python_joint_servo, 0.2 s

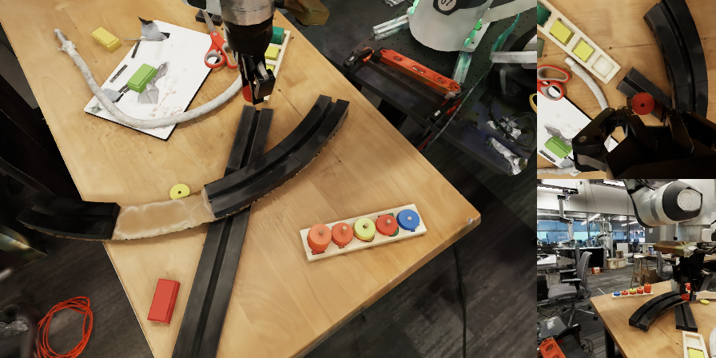R joints 1 9 -14 -135 6 145 2, 499 -113 108, 0 2 -100, 33 94 2, 36. Camera 781 219 606, -31 -33 -89, -71 70 -1
arm.servo_j([0.025, 0.164, -0.250, -2.362, 0.100, 2.531, 0.040])
arm.gripper.move(0.036)

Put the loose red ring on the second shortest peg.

arm.servo_j([0.083, 0.112, -0.237, -2.418, 0.031, 2.543, 0.191])
arm.gripper.move(0.000)
